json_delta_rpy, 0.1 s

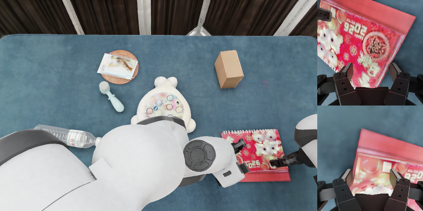R 358 -431 25, -1 25 -97, -33 91 24, 60. L 377 -257 33, 19 -49 -85, -42 74 -52, 60. Camera 228 -3 815, 37 0 -93, 4 -100 2

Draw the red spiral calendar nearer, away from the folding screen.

{"right": {"position": {"x": -5.8, "y": 2.2, "z": 0.2}, "rotation": {"roll": 0.2, "pitch": 0.0, "yaw": -0.7}}, "left": {"position": {"x": -4.1, "y": 1.8, "z": -0.1}, "rotation": {"roll": 0.2, "pitch": -0.2, "yaw": -0.7}}}
